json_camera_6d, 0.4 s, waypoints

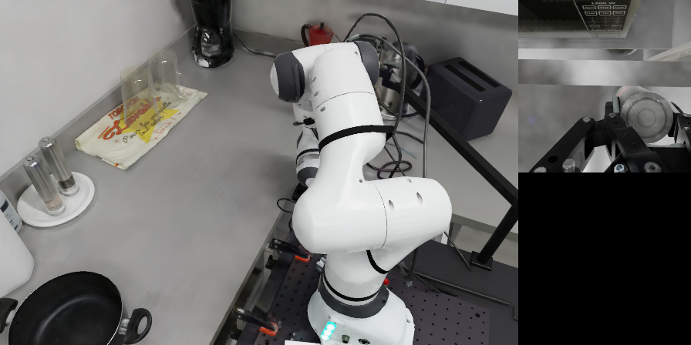R 174 173 1388, -26 61 75, 41 -63 66, 41. Camera 984, 0 -71 -71
{"arm": {"position": [0.174, 0.173, 1.388], "rotation": [-0.874, -0.477, 0.093, 0.413, -0.630, 0.658], "gripper": 0.041}}

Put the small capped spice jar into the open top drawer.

{"arm": {"position": [0.178, 0.176, 1.395], "rotation": [-0.877, -0.469, 0.103, 0.418, -0.642, 0.643], "gripper": 0.001}}
